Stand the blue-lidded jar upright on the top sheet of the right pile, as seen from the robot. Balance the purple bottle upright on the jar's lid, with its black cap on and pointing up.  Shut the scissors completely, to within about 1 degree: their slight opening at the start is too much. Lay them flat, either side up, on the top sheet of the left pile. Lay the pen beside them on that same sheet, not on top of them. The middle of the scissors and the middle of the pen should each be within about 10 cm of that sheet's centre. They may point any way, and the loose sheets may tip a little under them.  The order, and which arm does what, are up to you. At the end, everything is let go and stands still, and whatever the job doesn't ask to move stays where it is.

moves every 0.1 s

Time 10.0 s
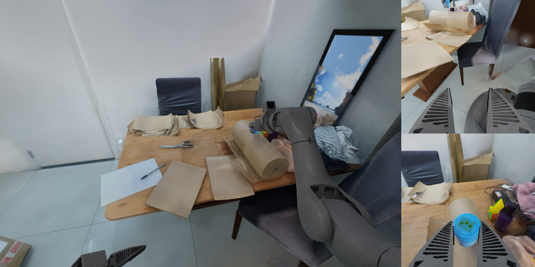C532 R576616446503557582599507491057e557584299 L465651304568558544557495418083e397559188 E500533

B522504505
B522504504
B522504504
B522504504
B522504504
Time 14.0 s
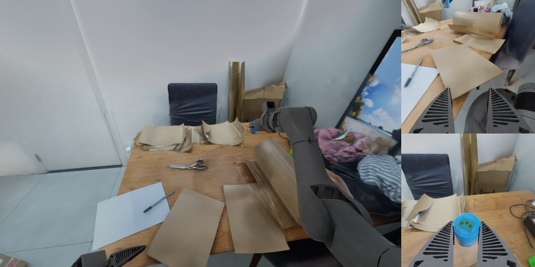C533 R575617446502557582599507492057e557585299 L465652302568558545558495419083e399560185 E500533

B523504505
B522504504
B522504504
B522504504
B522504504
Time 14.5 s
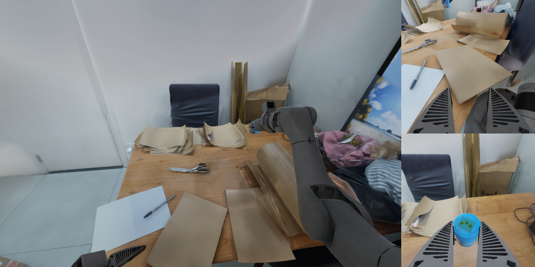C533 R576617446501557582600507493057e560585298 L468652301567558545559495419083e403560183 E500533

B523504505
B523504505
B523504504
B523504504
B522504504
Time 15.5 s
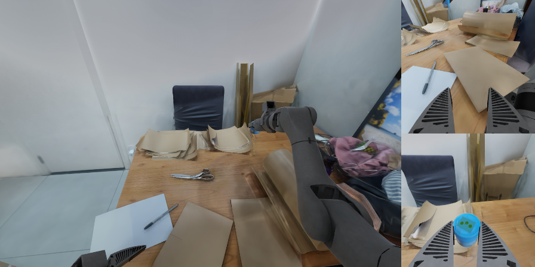C532 R576616448501557582600507493057e560584301 L467651303567558545559495419083e403559186 E500533

B523504504
B523504504
B523504504
B522504504
B522504504
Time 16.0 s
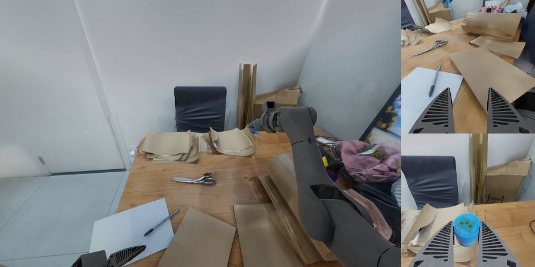C533 R575619442502557582599507492057e556587295 L464654299568558545558495419083e398562182 E500533

B522504504
B522504504
B523504504
B523503505
B523503504
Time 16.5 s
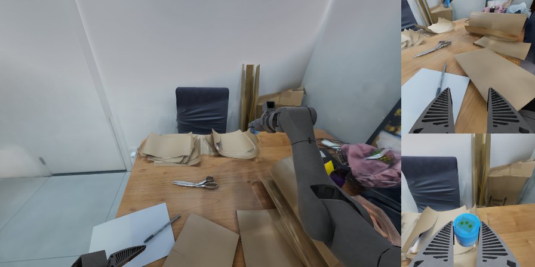C532 R573614448501557582600507494057e558582300 L466649302567558546559495420083e402556184 E500533

B523503504
B522504504
B522504504
B522504504
B522504504
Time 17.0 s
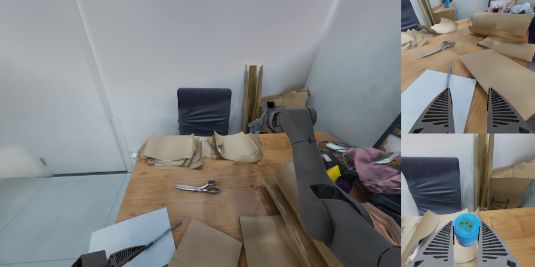C532 R573616447501557582600507494057e557584299 L465651301567558546559495419083e400559184 E500533

B522504504
B523504504
B523504504
B523504505
B523504505
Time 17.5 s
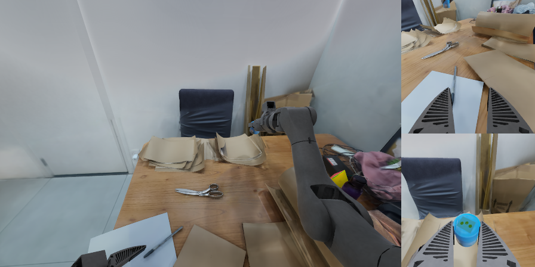C533 R575616447501557582600507494057e559584299 L467651301567558546559495419083e402559184 E500533

B522504504
B522504504
B522504504
B522503504
B523503504
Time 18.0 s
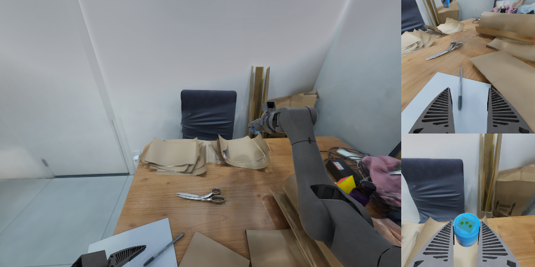C533 R577618445501557582600507494057e561585297 L469652300567558545559495419083e404560182 E500533

B523503504
B523504504
B523504504
B522504504
B522504504
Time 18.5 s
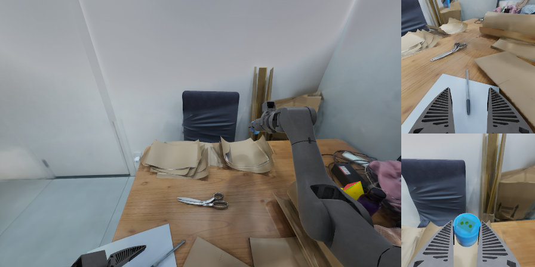C533 R575618444501557582600507494057e560585296 L467653298567558546559495420083e403560180 E500533

B522504504
B517503503
B513502502
B508502501
B505501501
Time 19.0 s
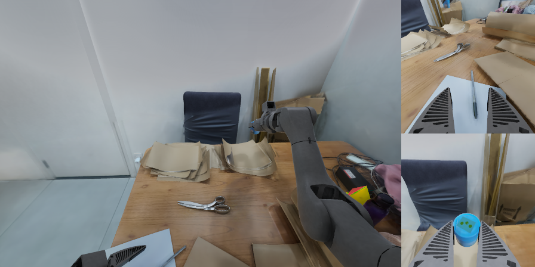C533 R576620444502557582599507493057e558587297 L466654300568558545558495419083e400562183 E500533

hold
hold
hold
hold
R498509501 L508501493500496500460
R495519501 L515502487500492500460
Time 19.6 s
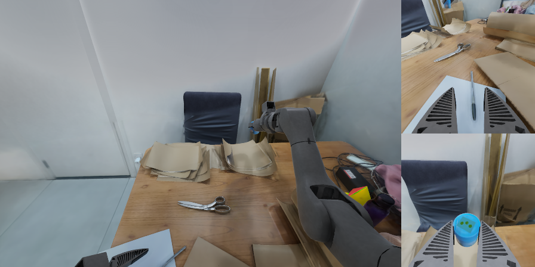C533 R575621445502556583599508493057e558588296 L468655299566558547561495421052e403561180 E500533

R490537500499499500490 L527504475499485500473
R486549501 L534505468499480500500
R485556500 L537505469499479499500
R484556500 L536508474500479499500
R489549499 L527513496500487500500
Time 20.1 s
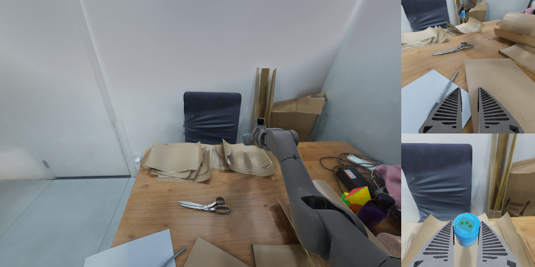C533 R569641446501557582599508493057e555591293 L485657289550558564581494442038e422553165 E500533

R494542499 L518520515499496500500
R498531499 L510518522
R499523498 L507513518
R500512499 L504508509
R501505499 L501504503
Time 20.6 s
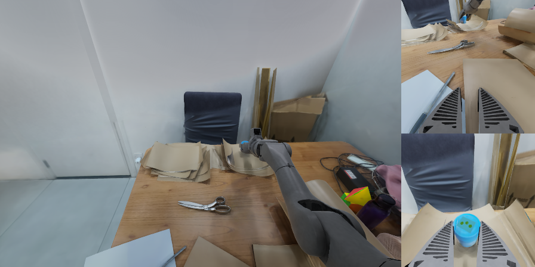C533 R568655446501557582599508493057e554592292 L491664295548558566583494445038e426564168 E500533

L499503500
L499503499
L499502499
L499502499
L499502499
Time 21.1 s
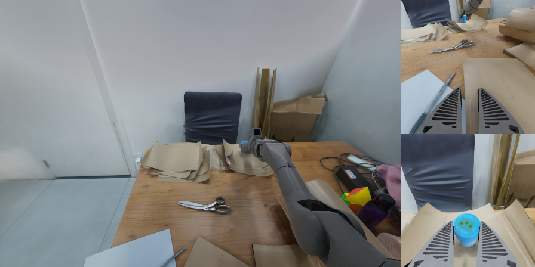C533 R568655446501557582599508493057e554592292 L491664295548558566583494445038e426564168 E500533

hold
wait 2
L500491500
L499481500
L490481508500507500500
L480488515500514500500
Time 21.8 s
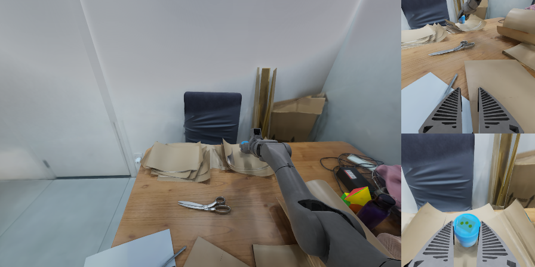C533 R568655446501557582600507493057e554592292 L488660295550559563581494442038e424563167 E500533

L477492523501518499500
L476494525502519499500
L480503521502515500500
L487508516501511500500
L495510510501506499500
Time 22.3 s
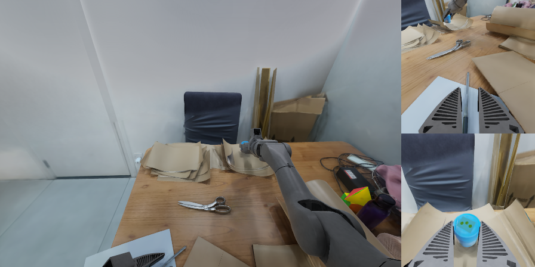C533 R568655446501557582600507493057e554592292 L477663303565560548563494422038e408572182 E500533

L500510506502503499500
L504505502
L502499501
L502497501
L502497501
L502497501
L502497501
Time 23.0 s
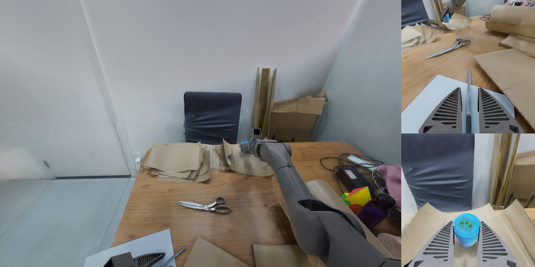C533 R568655446501557582600507493057e554592292 L477665304566559547561494421038e407574185 E500533

L501498501
L501498500
hold
hold
R499501500 L501500500
R499502500 L501501500
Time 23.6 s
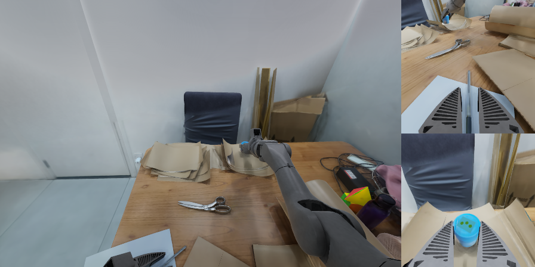C533 R568656446501557582600507493057e554592292 L477665304566558547561495421038e407574185 E500533

R500501500 L500502500
R500501500 L499503501
R500501500 L500503501
R500503500 L500503500
R500500500 L500500500
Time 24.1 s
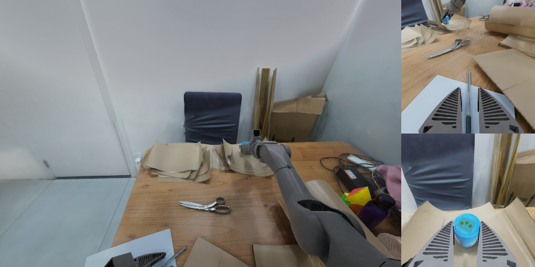C533 R568657446501557582600507493057e554592292 L477665304566558547561495421038e407575185 E500533

R500500500
hold
hold
hold
hold
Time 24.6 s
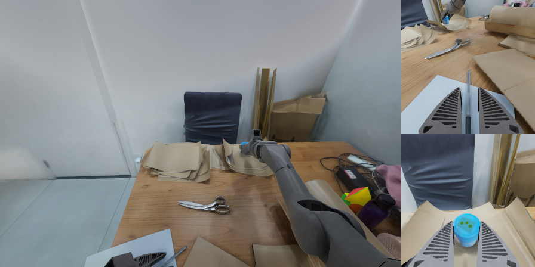C533 R568657446501557582600507493057e554592292 L477665304566558547561495421038e407574185 E500533

hold
hold
R500500500500500500539 L500500500500500500462
R500500500500500500539 L500500500500500500462
R500499500500500500534 L500500500500500500481
R500499500500500500509 L500500500500500500494
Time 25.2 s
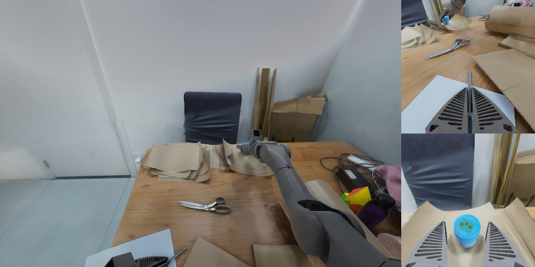C533 R568657446501557582600507493093e554592292 L477665304566558547561494421007e407574185 E500533

R500489495 L500500500500500500494
R500479490 L500500500500500500494
R501467481 L500490500
R502458474 L500480500
R515457463500502500500 L500468510500498499494
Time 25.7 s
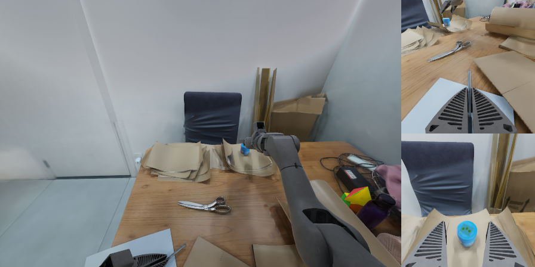C533 R569640439502556583600507493094e554596286 L476661305565559548562495422007e406574185 E500533

R527463455501503500500 L499462520500495499494
R536472450502503500500 L496472540500490499494
R539478449502503500500 L493484557500486499494
R541482448502504500500 L492489566500484499494
R540484447502504500500 L492488568501484499494
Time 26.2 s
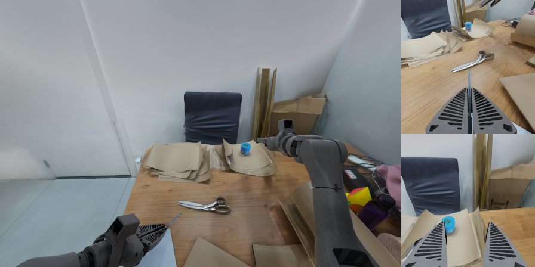C533 R588624416508552585599507487094e561605272 L473652329554560560577494436007e409584193 E500533

R540488446501503501500 L491487569501485499494
R541491446501503501500 L490487569502485500494
R542495446499504500500 L489488570502484500494
R541499445498505500500 L488490569501484500494
R541502446498505500500 L488491569501484500494
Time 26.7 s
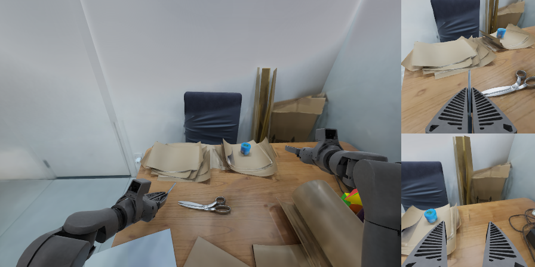C533 R609619393514551585598508479094e568610258 L468649359538559571590495457007e417602215 E500533

R540504446498504501500 L489492570501483499494
R541505445497504501500 L490494569501483499494
R543505445496505500500e535497456 L491495569501483499494
R544506445496505499500e528495457 L491497568501482499494
R545506445497505499500 L493498568501482499494
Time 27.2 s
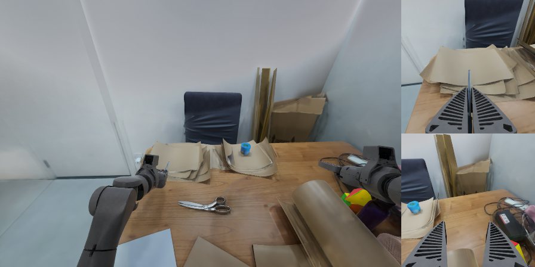C533 R633619364522553582595508470094e582610236 L459650396511560580599496490007e436611246 E500533

R541505446498504500500 L495498568501483499494
R540505447498504500500 L496495569502484499494
R538509449497503501500 L496498564502485499494
R536513452496502502500e517483454 L499502558502487498494
R530517460496501502500e517481457 L501511543501493499494e503484537
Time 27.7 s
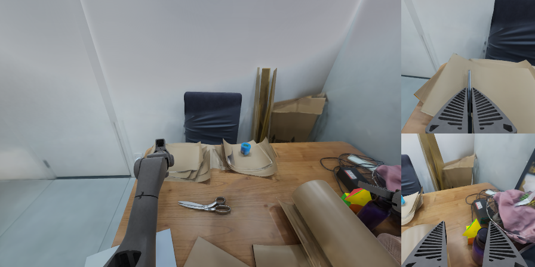C533 R653622339526556579593508464094e588605217 L454653425490559580599495516007e453606271 E500533

R527518465495500500500 L502517531e488488526
R517514475497499501500 L497516519
R513510482498500501500 L497511513
R507505490 L499505507
R503502495e504495493 L500501504
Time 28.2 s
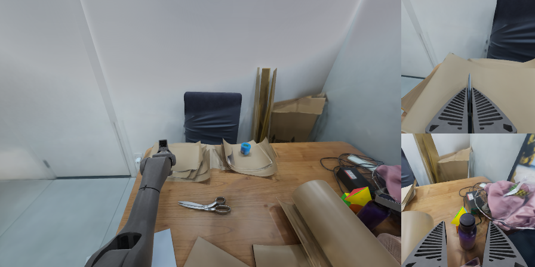C533 R660627330525559576593508463094e591600207 L453660432489559580599496517007e450603278 E500533

Re504496495 L502498502
L502498502
L502498502
L502498502
hold
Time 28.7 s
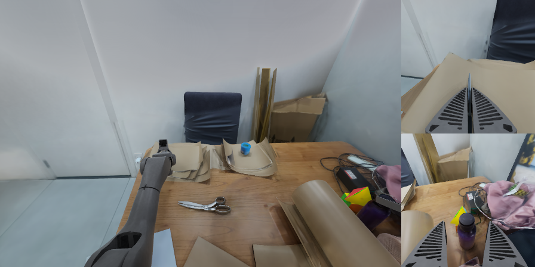C533 R661627330525559576593507463094e592599206 L453660432489559580599495517007e450603278 E500533

hold
hold
hold
R501505502 L500499500501500499540
R501510504 L500499500500500499540
R502518506 L501489495500500500540
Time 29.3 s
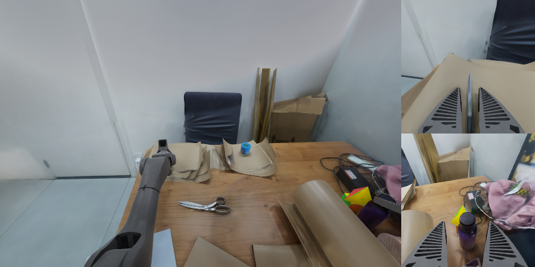C533 R660629331525559577593508464094e592600206 L453659432490559580598494517040e449603278 E500533

R503523506 L502479490500500500540
R504529508e498500497 L509474481500505500540e489507485
R505531509e498501499 L514474474500509501535e481509481
R505528510 L515485468499516502519
R505525511 L524496466499523501508
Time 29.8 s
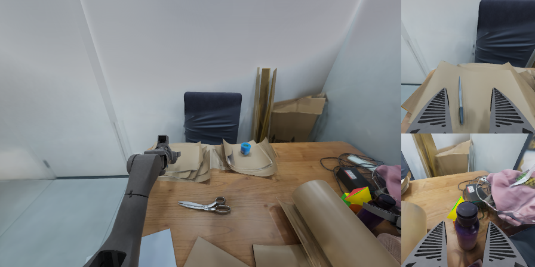C533 R662644335525560576593508463094e590600206 L463647422505558581600494498098e441606271 E500533

R505517513 L524502464499525501500
R505513512 L524503464499525501500
R503509510 L525503465500525502500
R501507509 L525503465500524502500
R501502506 L526500466500525501500
